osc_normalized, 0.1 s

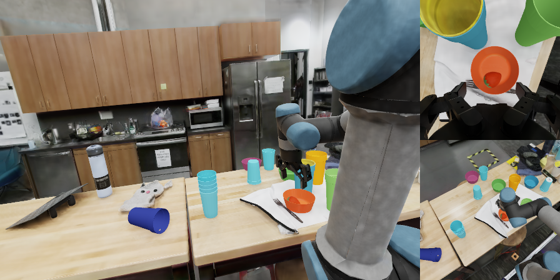R 408 -26 120, 11 -17 -98, -98 -19 -8, 85. Camera -211 438 495, 94 -23 -24, -26 -96 -10

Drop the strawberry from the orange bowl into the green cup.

[-0.008, 0.004, -0.061, -0.009, -0.034, -0.066, -1.00]
